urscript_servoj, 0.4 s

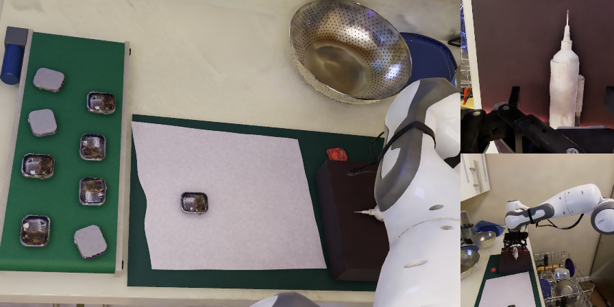R joints 36 39 6 -72 -4 113 48, 485 -566 95, 1 1 -100, 100 -7 1, 87. Camera 145 -9 859, 49 -30 -82, -16 -96 25
servoj([0.6286, 0.6856, 0.1093, -1.2555, -0.0689, 1.9683, 0.8303])
rq_move(3)

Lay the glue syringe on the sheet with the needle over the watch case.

servoj([0.6318, 0.7194, 0.1114, -1.1938, -0.0794, 1.9371, 0.8173])
rq_move(0)
